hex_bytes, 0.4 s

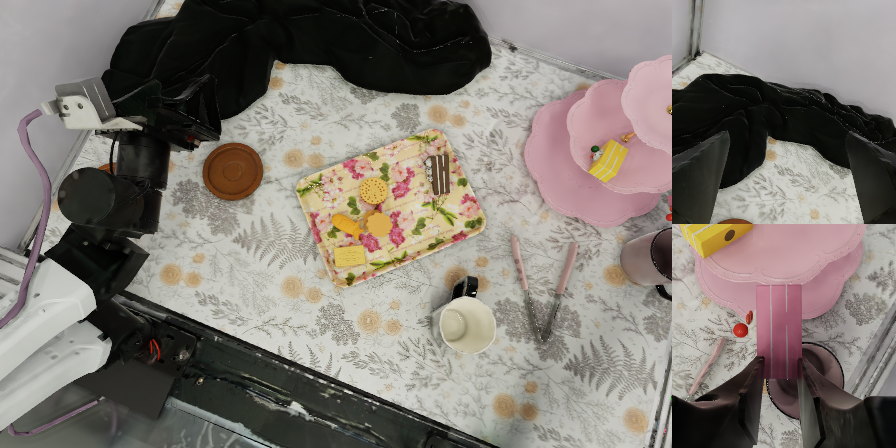R 509 580 115, -13 61 78, 99 -2 17, 24. L -205 507 293, 11 -10 99, 91 -39 -14, 86. Camera 765, 0 98 21, 100 0 0

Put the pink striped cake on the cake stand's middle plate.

7F18948167FA810817FFF800800800800800800000
